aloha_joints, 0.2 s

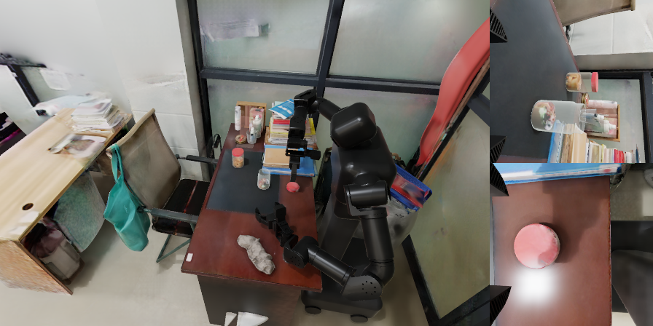R joints -92 -58 101 -140 12 -9 83, 250 -128 75, -1 0 -100, -3 100 0, 93. L joints 17 45 -13 -123 29 6 -29, 377 77 54, 49 -85 -17, -87 -50 0, 94. Camera 330 908 1041, 14 -75 -65, -98 -18 0
[0.290, 0.785, -0.223, -2.143, 0.499, 0.099, -0.503, 1.00, -1.608, -1.009, 1.756, -2.447, 0.209, -0.159, 1.453, 0.98]

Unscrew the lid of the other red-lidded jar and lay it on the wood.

[0.290, 0.785, -0.223, -2.143, 0.499, 0.099, -0.503, 1.00, -1.651, -1.042, 1.713, -2.380, 0.136, -0.145, 1.473, 1.00]
